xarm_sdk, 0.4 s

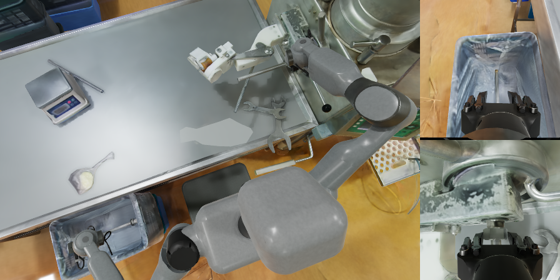R 594 -512 271, 39 -35 -85, -91 0 -42, 53. L 111 715 37, 0 45 -90, 100 1 0, 49. Camera 115 85 1212, 24 -8 -97, -33 -94 0
right.set_servo_cartesian([593.7, -511.7, 271.4, -153.9, -18.5, -99.0])
right.set_gripper_position(501)
left.set_servo_cartesian([111.4, 714.8, 36.6, 179.8, -26.4, 90.6])
left.set_gripper_position(462)

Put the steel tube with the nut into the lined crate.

right.set_servo_cartesian([593.7, -511.8, 271.4, -153.8, -18.5, -99.0])
right.set_gripper_position(681)
left.set_servo_cartesian([113.4, 714.6, 37.6, 179.7, -26.4, 90.5])
left.set_gripper_position(466)
